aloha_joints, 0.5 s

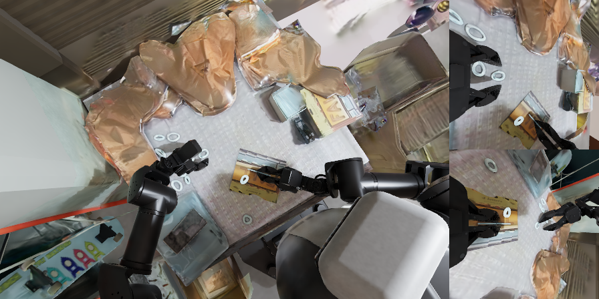R joints 15 -40 45 -136 -25 44 -20, 247 -2 38, 54 48 -69, 67 -75 0, 2. L joints -50 54 -74 -95 22 24 -47, 428 148 36, 2 -55 -84, -100 -4 0, 54. Camera 303 114 1021, 9 -5 -99, -52 -85 -1
[-0.875, 0.947, -1.288, -1.654, 0.386, 0.424, -0.824, 0.58, 0.254, -0.694, 0.788, -2.368, -0.439, 0.763, -0.356, 0.02]

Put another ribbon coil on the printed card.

[-0.875, 0.946, -1.288, -1.654, 0.386, 0.424, -0.824, 0.57, 0.256, -0.701, 0.792, -2.361, -0.436, 0.753, -0.348, 0.00]
